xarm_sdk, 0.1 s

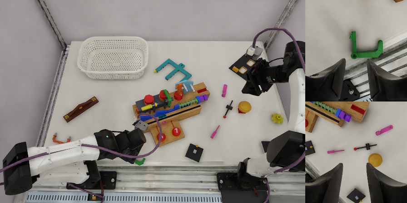R 298 -296 255, 41 53 -74, 74 -67 -6, 44. L 97 145 56, 37 -23 -90, -50 -87 2, 39. Camera -182 46 958, 50 1 -86, 1 -100 -1
right.set_servo_cartesian([297.7, -296.3, 255.4, -175.0, -42.2, 44.6])
right.set_gripper_position(412)
left.set_servo_cartesian([96.8, 145.5, 55.9, 178.8, -26.0, -29.4])
left.set_gripper_position(366)

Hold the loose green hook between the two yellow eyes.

right.set_servo_cartesian([294.2, -296.4, 264.9, -173.8, -44.8, 42.3])
right.set_gripper_position(415)
left.set_servo_cartesian([104.9, 144.5, 56.8, 180.0, -27.8, -28.1])
left.set_gripper_position(370)
